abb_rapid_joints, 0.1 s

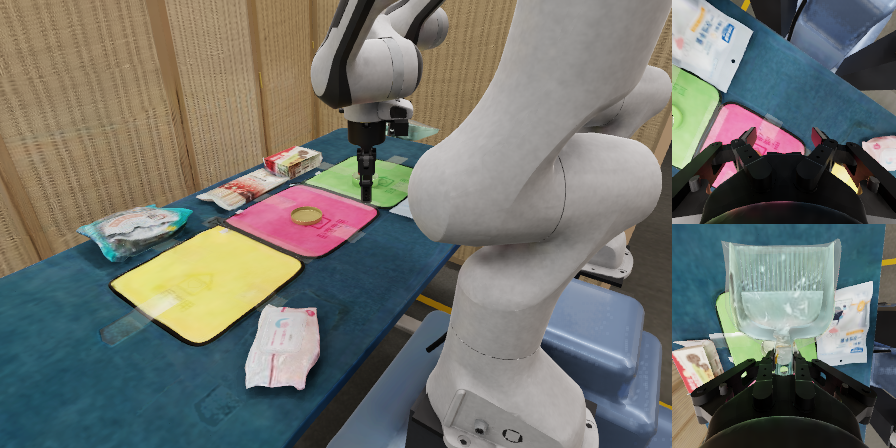R joints -42 -1 35 -138 2 137 45, 482 -309 166, 0 2 -100, -99 15 0, 23. L joints -46 -5 11 -148 -1 142 70, 350 1 133, -4 0 -100, -52 85 2, 85. Camera -68 691 520, 51 -70 -50, -81 -59 0
T_ROB_R: MoveAbsJ [-41.9,-1.0,34.7,-138.3,2.2,137.3,44.7], vmax, fine, tool0;
T_ROB_R: g_MoveTo 22.6;
T_ROB_L: MoveAbsJ [-45.7,-4.7,10.9,-148.4,-1.1,142.1,69.6], vmax, fine, tool0;
T_ROB_L: g_MoveTo 84.8;

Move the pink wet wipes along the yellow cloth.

T_ROB_R: MoveAbsJ [-39.5,-2.2,36.9,-141.1,2.4,139.3,50.0], vmax, fine, tool0;
T_ROB_R: g_MoveTo 0.0;
T_ROB_L: MoveAbsJ [-42.3,-10.8,12.2,-155.1,2.0,144.7,64.6], vmax, fine, tool0;
T_ROB_L: g_MoveTo 85.0;
